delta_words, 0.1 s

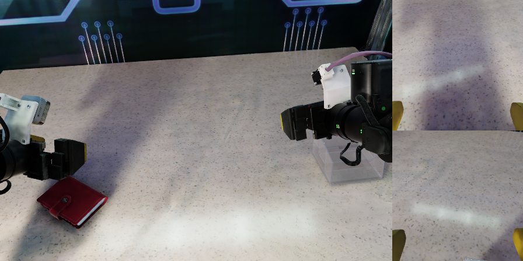R 218 413 516, -22 49 84, 96 -3 27, 96. L -269 411 436, 34 51 79, 94 -11 -34, 96. Camera 495, -2 66 75, 100 4 0

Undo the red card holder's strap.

R right 4 up 31 near 27 tipnear 13 tipright 3 L right 8 down 15 near 81 tipnear 11 cw 13 tipleft 10
